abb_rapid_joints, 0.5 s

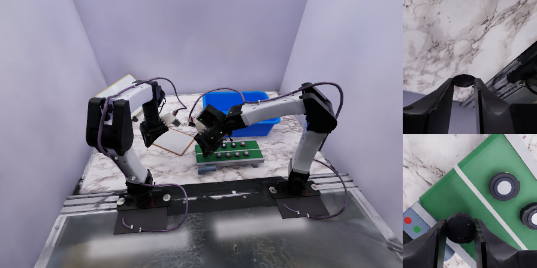R joints 66 94 65 -27 7 12, 165 43 86, 32 44 -84, 79 -61 -2, 28. L joints -14 80 66 -76 0 47, 201 288 129, -2 1 -100, -87 -49 1, 22. Camera -386 112 710, 73 -6 -68, -8 -100 0
T_ROB_R: MoveAbsJ [66.2,94.5,64.7,-27.4,7.1,12.4], vmax, fine, tool0;
T_ROB_R: g_MoveTo 28.5;
T_ROB_L: MoveAbsJ [-14.0,80.0,65.5,-76.4,-0.1,47.3], vmax, fine, tool0;
T_ROB_L: g_MoveTo 22.2;

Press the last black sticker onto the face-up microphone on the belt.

T_ROB_R: MoveAbsJ [66.7,95.3,61.5,-23.2,9.3,13.4], vmax, fine, tool0;
T_ROB_R: g_MoveTo 15.1;
T_ROB_L: MoveAbsJ [-13.5,76.7,65.2,-79.3,0.2,51.9], vmax, fine, tool0;
T_ROB_L: g_MoveTo 11.9;
